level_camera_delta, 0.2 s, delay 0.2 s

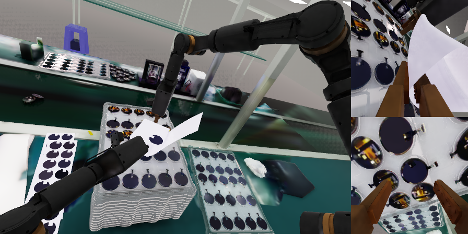R 49 368 518, 1 100 -1, 18 1 98, 45. L 5 342 337, 46 21 86, 57 -82 -10, 3. Base. Head -40 41. Camera 577, 18 54 82, 95 -31 0

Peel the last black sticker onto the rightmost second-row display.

R503421464500503500499 L500500500500500500497 B500500500 E500500
